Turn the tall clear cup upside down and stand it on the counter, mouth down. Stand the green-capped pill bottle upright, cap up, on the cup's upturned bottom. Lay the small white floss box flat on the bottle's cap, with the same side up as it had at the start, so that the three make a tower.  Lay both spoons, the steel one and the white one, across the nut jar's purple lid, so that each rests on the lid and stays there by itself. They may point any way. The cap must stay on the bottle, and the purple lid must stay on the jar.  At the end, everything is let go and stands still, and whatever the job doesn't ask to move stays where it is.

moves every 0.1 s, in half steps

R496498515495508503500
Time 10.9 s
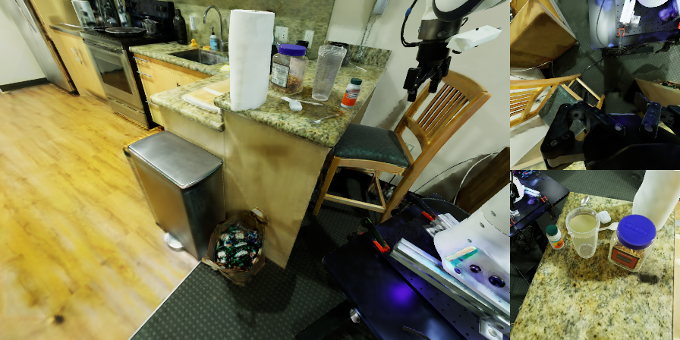C541 R638557412526596494411521460088e647454308

R491496529490514507500
R486492552485528513500
R483488569477536516500
R481486580475542520500
R481488587473544521500
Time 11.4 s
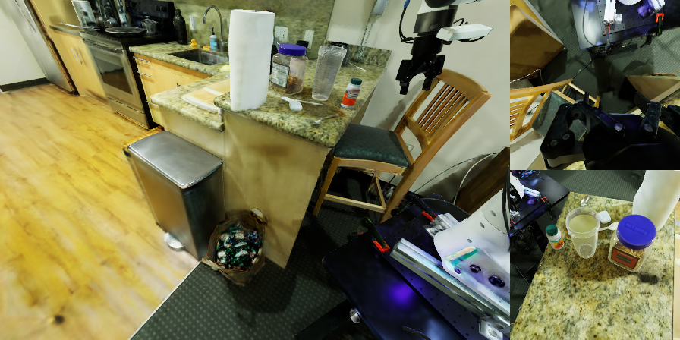C541 R635555420513598483404509474088e644454319

R478490587475546523500
R477490585475546523500
R474488585475546523500
R473488583475544523500
R471488580475544523500
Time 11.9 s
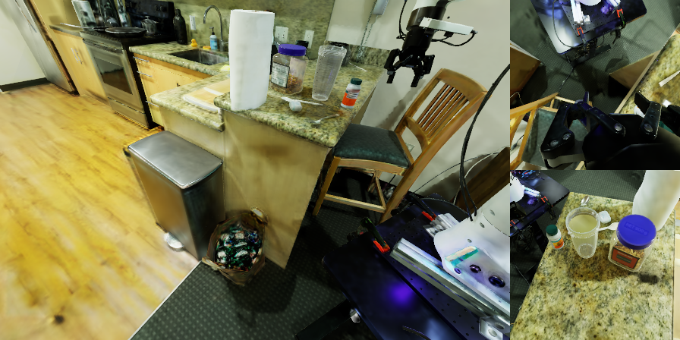C541 R630554433490595469400491502088e640459340

R471490580475544523500
R468490579472544523500
R467490578472542523500
R465492579472542523500
R464494577471542521500
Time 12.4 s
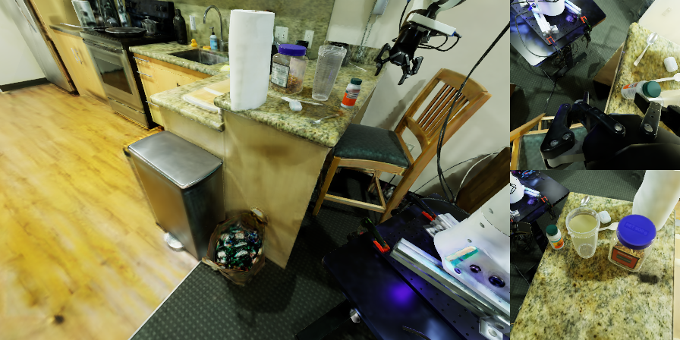C541 R623554446466586462408478531088e640467358

R461494577468540520500
R460496575466538522500
R457496575465538520500
R456498576464536518500
R452500574462534520500
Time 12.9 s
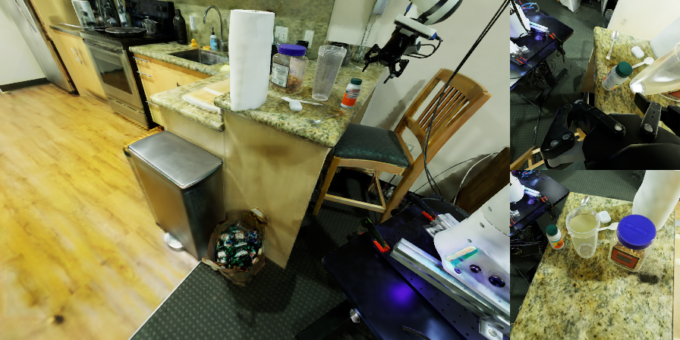C541 R614554458445572458423475558088e642480373

R448502572460532519500
R446504568460532519500
R443506568457530519500
R440510565456528517500
R435514561454524518500
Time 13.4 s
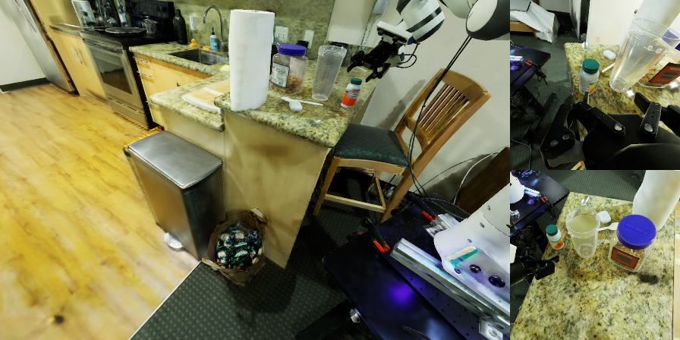C541 R602557469427553456440484579088e645497385

R436522551457520516500
R442526539463514514500
R452522529471510511500
R462514522477508509500
R480500514485504506500
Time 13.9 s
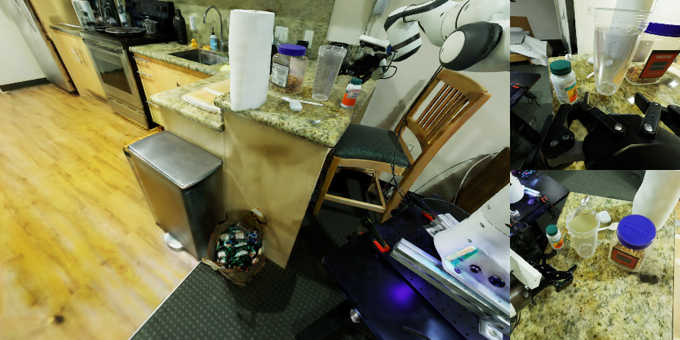C541 R591564475420539454449496586088e646515392

R487498507488502504500
R491496501492502503500
R490498500492502503500
R489500498492502503500e500512503
R486502498492502503500
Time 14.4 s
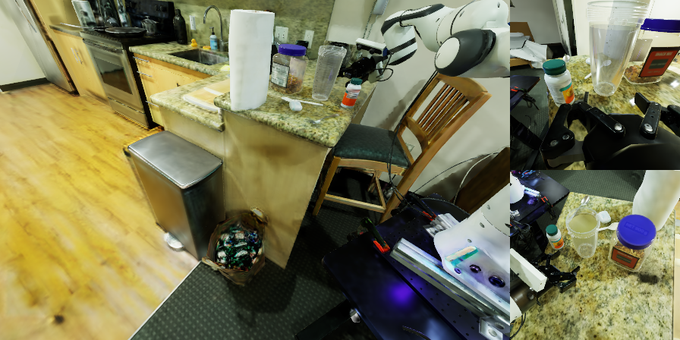C541 R589566476419537454450498586088e646518393

R484504499492502503500
R483506497492502503500
R484504499494502502500
R487500499494502502500
R491496501
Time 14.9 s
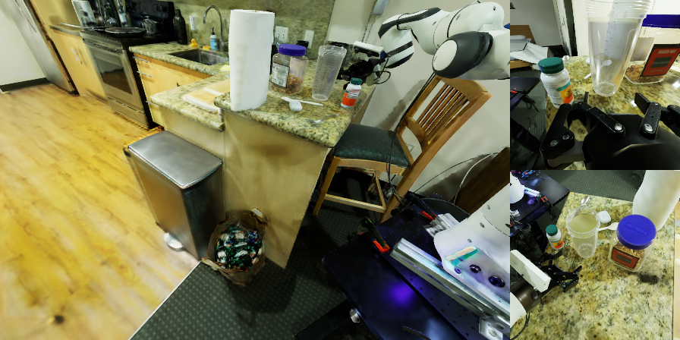C541 R587568475419535453449499586088e645519393

R492494503
R495492503
R495492503
R497494502
R498496501
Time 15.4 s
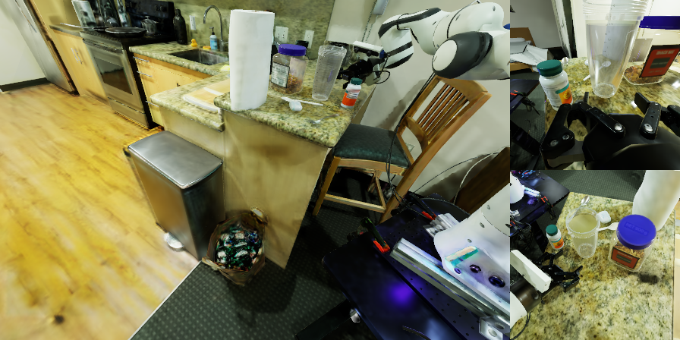C541 R586567475418534453450500587088e645520393

hold
hold
hold
hold
R477504482500496500500
R456508463500490500500
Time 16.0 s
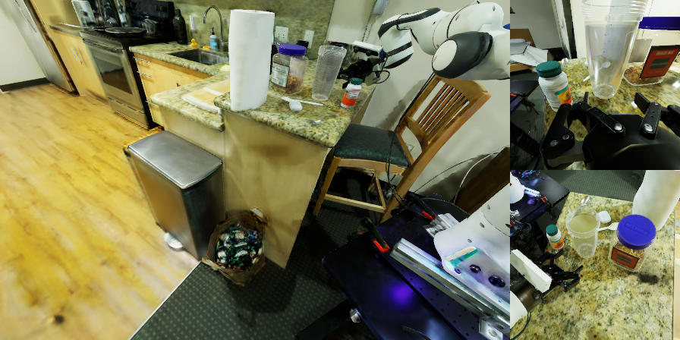C541 R585567475419533453450501587088e645519393

R457510464502490499500
R450514454502492499500
R448516451503494498500
R454516452505496497500
R459516453505498497500
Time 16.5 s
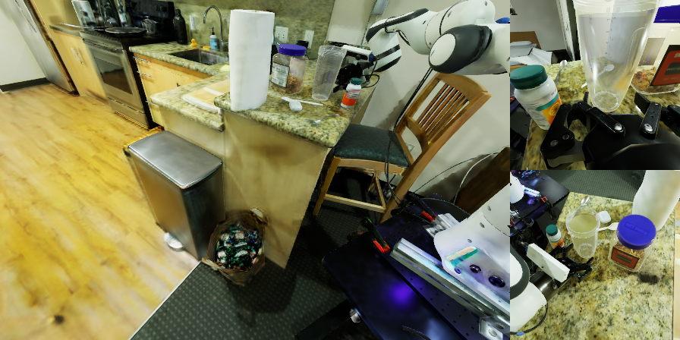C541 R574570469420532449446502584088e640516392

R471512459505498497500
R480512465506500498500
R489510471506500498500
R491508474506500498500
R494504477506500498500
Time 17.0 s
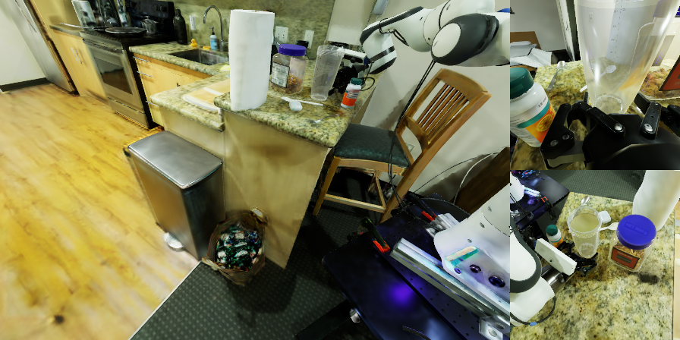C541 R569572465420532449446502584088e637511391

R496504481506500498500
R498502484506498498500
R500500486506498498500
R502500486508498497500
R503500488508500497500
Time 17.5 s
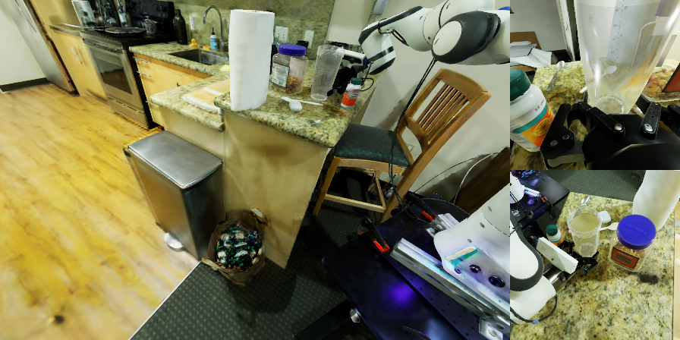C541 R568572465420532448446502584088e636510391

R503500488508500497460
R503502488506498498460
R505502487505498497460
R503504488502498496460
R503504490500500497460
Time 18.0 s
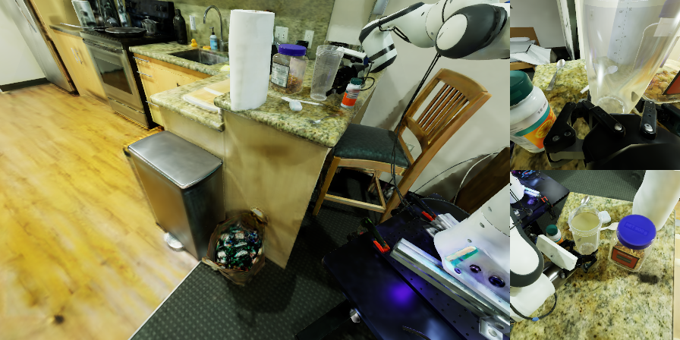C541 R568572464421534449446500584077e636507389

R503504493499500498460
R503492498
R503480500
R501448502
R500416503
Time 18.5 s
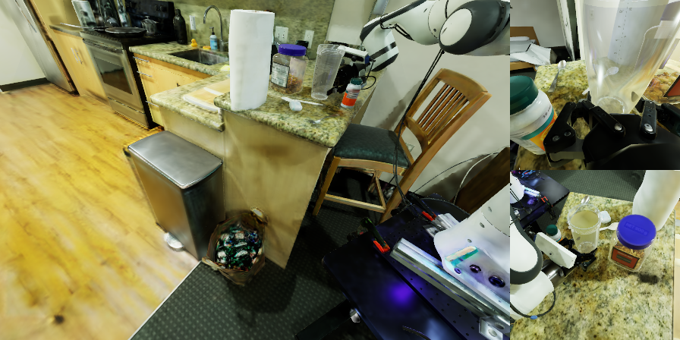C541 R569570463421535450446499584077e636504388

R501424502
R500442497
R501468494493498500490
R501486492491498501490
R501494492491498501490
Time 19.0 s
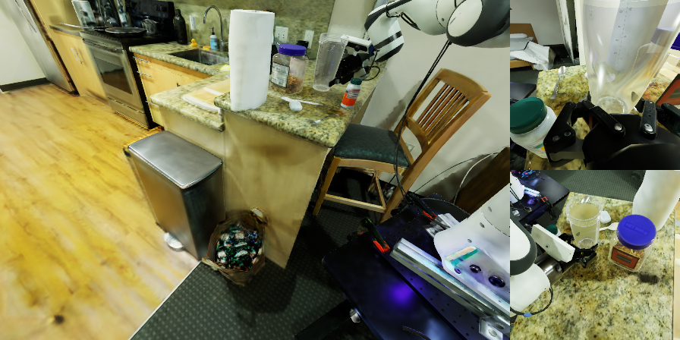C541 R568562464421536451447498585077e636500387

R501492494491498501490
R502490499494498502490
R500492503
R500494507
R500494510
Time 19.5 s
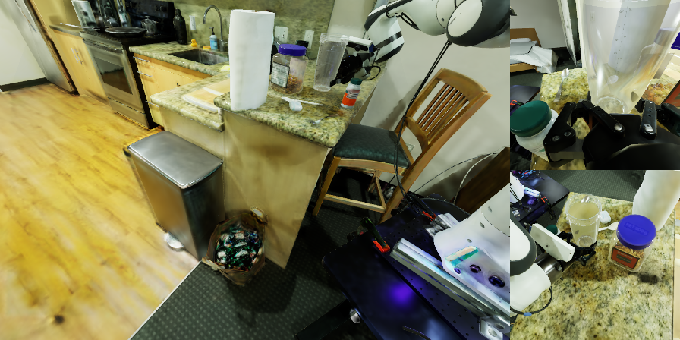C541 R569561462421535449446501584077e636500387

R500496510
R499500508
R499502506
R500504503
hold
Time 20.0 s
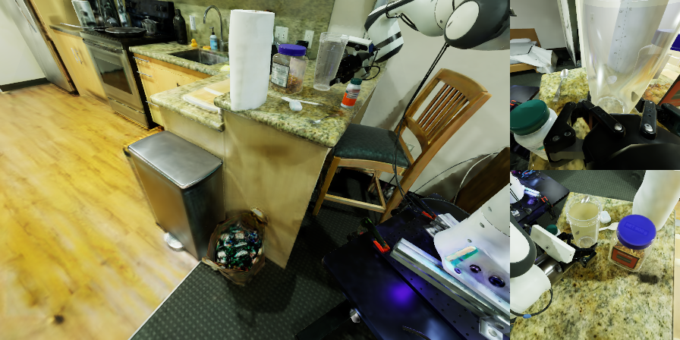C541 R569561463421534449446500584077e636502387

hold
hold
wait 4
R499486506506508505490
R499474513515516511490
R502452538526524519490
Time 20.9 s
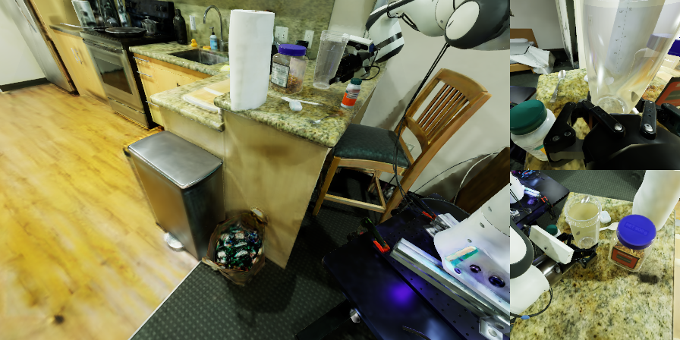C541 R568559465418532452448496586077e637501387

R508436556532532521490
R515416576536536523490
R521408588537538525490
R529400592537538525490
R535400593537536525490
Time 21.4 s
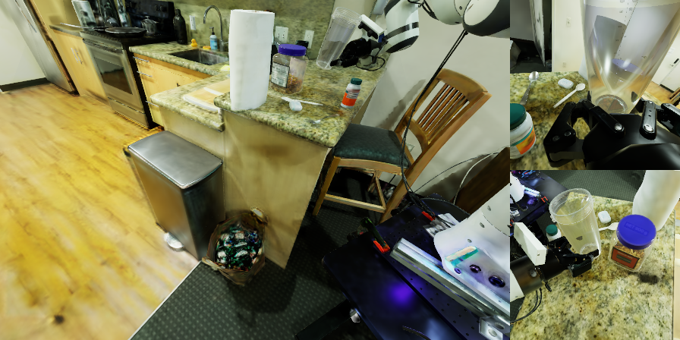C541 R572542482406524477470470591077e641494384

R548396581537536525490
R557394570536538523490
R569398542535536522490
R574404514534534520490
R551440496563522512490
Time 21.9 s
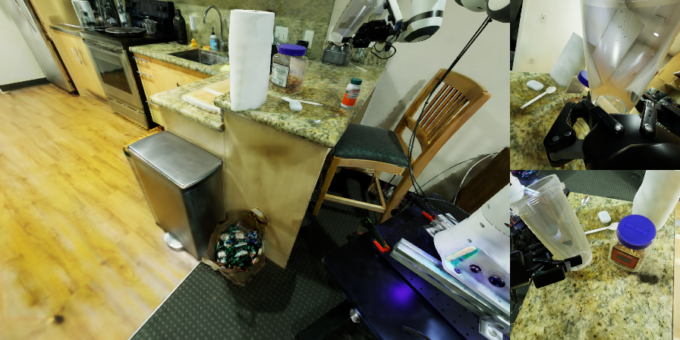C541 R585521494401510499494447584077e647488380

R525474487593510503490
R502500486617502495490
R490512490630498493490
R489514495637496493490
R493514497641496490490
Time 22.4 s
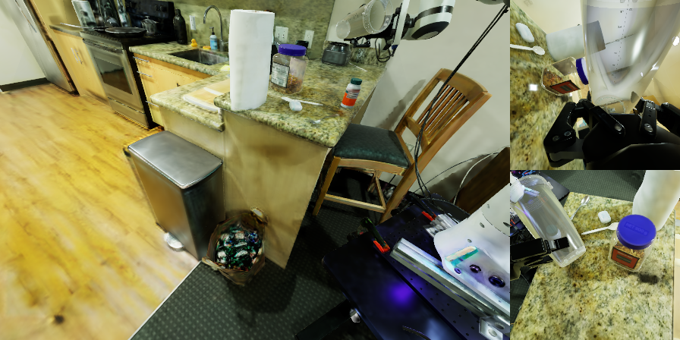C541 R587517493400507503494403524077e648484376

R497512500642496489490
R499510498644496488490
R500510497644496488490
R499510496644496488490
R499512496641496488490
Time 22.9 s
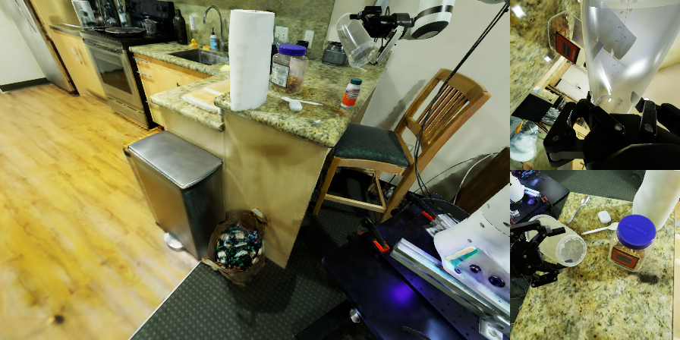C541 R586517493400506503493422437077e648483376

R501512494640496486490
R511514492605508489490
R522514489570518494490
R537520483548530502490
R548524478540538508490
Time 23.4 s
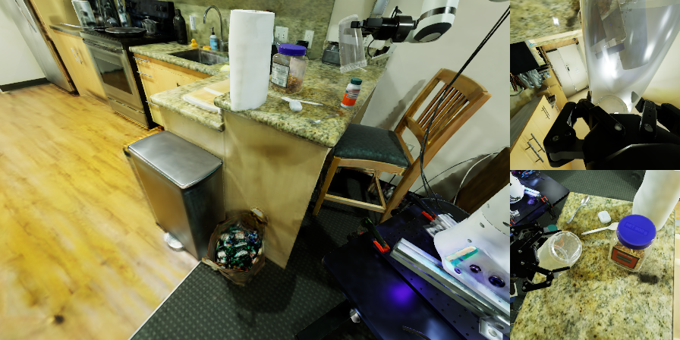C541 R590518494401502511489467406077e648480373

R558532471537542510490
R562540466534544510490
R561544461533544508490
R558546461533544508490
R552546463532544507490
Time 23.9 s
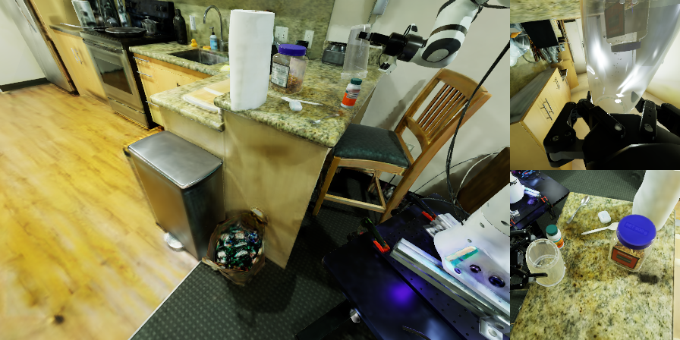C541 R602523492407485534469484406077e651474366

R548546463532544507490
R537540466530542508490
R527534466530540508490
R516534467526532506490
R506536471520524500490e510494490
